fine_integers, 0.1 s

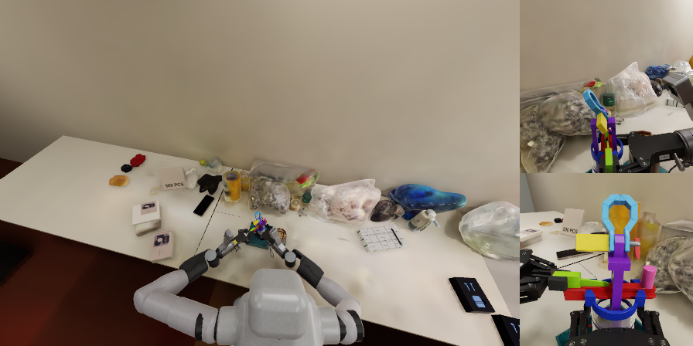R 488 50 135, 76 63 -17, 64 -77 -1, 62. L 449 102 182, 64 -76 -11, -77 -64 0, 10. Camera -42 72 1269, 65 -1 -76, 0 -100 2
48842,5002,13500,-19883,-7099,-16769,6175,44896,10203,18162,18114,-8421,16145,959

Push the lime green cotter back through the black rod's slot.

48843,5003,13503,-19887,-7093,-16764,5282,45129,10268,18159,18115,-8432,16159,0
